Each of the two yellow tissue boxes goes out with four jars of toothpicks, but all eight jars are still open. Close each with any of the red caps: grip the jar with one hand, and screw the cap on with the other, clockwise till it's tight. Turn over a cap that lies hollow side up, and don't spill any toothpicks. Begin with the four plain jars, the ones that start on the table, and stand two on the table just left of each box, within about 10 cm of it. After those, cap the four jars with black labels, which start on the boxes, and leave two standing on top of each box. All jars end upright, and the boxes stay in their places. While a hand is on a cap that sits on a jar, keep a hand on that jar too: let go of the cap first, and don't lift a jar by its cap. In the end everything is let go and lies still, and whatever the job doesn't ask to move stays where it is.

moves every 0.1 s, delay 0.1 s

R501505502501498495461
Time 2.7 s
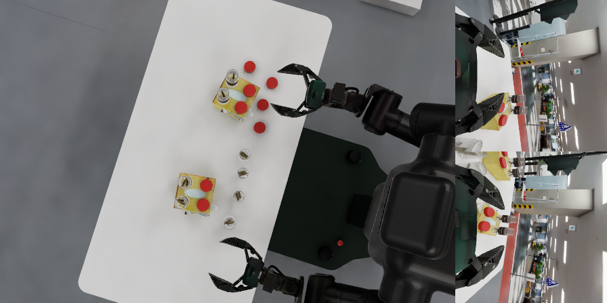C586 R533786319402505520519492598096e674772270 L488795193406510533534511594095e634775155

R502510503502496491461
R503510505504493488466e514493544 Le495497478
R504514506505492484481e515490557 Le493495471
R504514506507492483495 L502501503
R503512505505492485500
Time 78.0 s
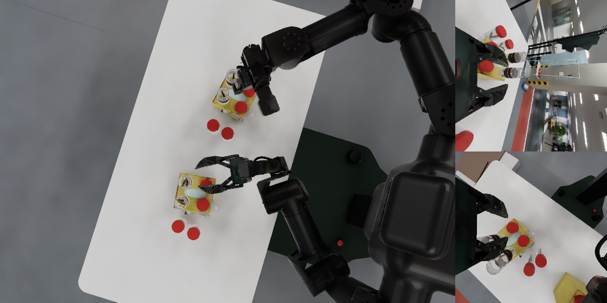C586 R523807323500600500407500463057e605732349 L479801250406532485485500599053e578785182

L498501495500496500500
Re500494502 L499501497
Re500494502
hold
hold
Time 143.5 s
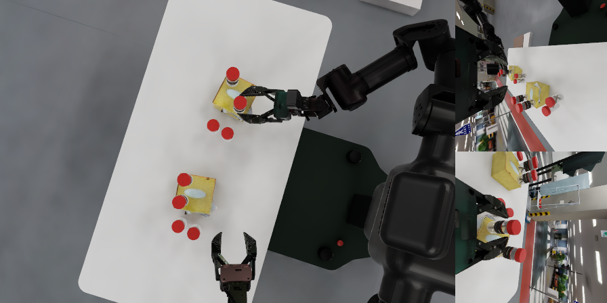C586 R513803309406532510511500599055e648755339 L509777214496569573400495499062e565714103

R518470497e511475512
R514472497e508478510
R511476498
R508481498
R504489499
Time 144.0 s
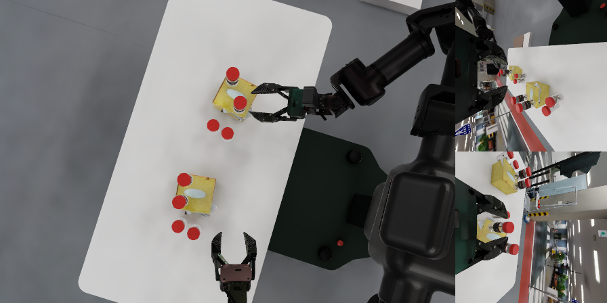C586 R521790308406532510511500599055e652743345 L509777214496569573400495499062e565714103

R503491499
R504490500
R504489499
R503491499
R503492499
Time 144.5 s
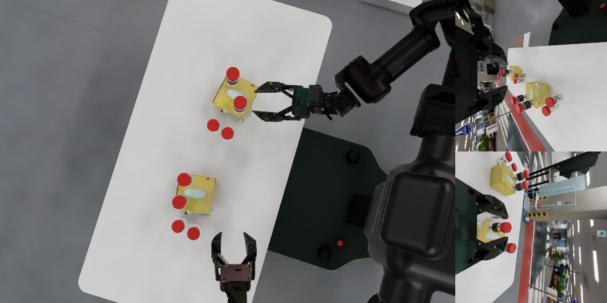C586 R523785307406532510510500599055e652737348 L509777214496569573400495499062e565714103

R502492500
R502493500
R502493500
R501496499
hold
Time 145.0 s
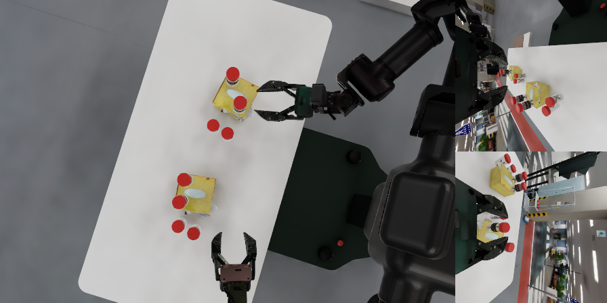C586 R524782307406532510510500599055e651733349 L509777214496569573400495499062e565714103

hold
hold
hold
hold
hold
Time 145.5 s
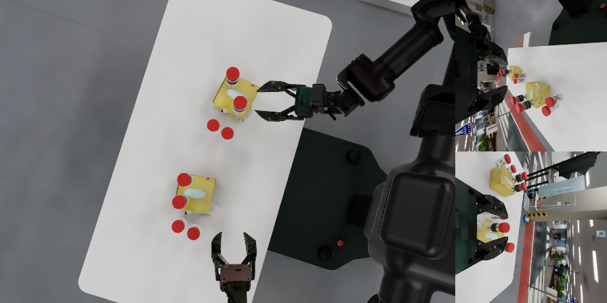C586 R524782307406532510510500599055e651733349 L509777214496569573400495499062e565714103

hold
hold
hold
hold
hold
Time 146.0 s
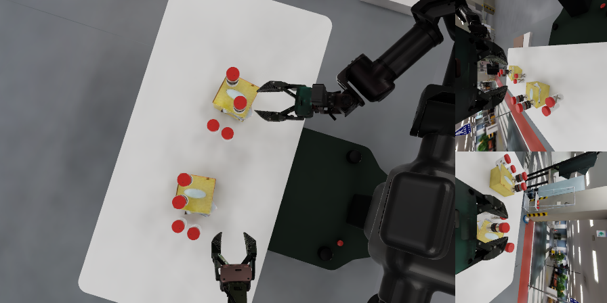C586 R524782307406532510510500599055e651733349 L509777214496569573400495499062e565714103

hold
hold
hold
hold
hold
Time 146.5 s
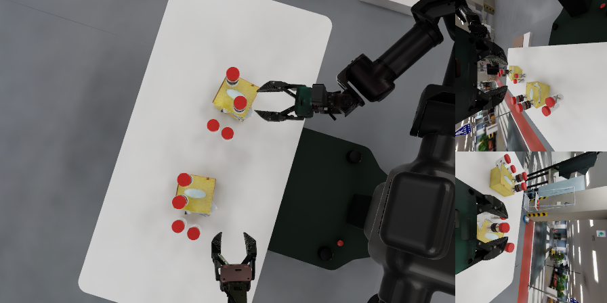C586 R524782307406532510510500599055e651733349 L509777214496569573400495499062e565714103

done
